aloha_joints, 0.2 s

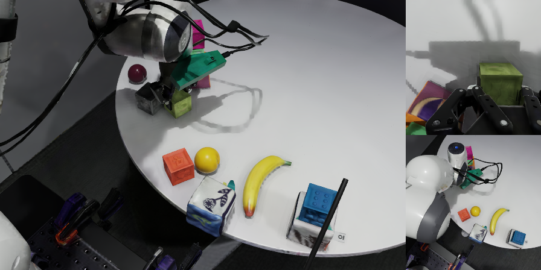R joints 2 35 10 -118 -11 154 -53, 570 131 26, 0 0 -100, -96 28 0, 49. Camera 17 -341 754, 53 37 -77, 58 -82 0
[0.043, 0.619, 0.168, -2.061, -0.199, 2.679, -0.928, 0.55]

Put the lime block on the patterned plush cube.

[0.036, 0.591, 0.175, -2.069, -0.193, 2.651, -0.934, 0.08]
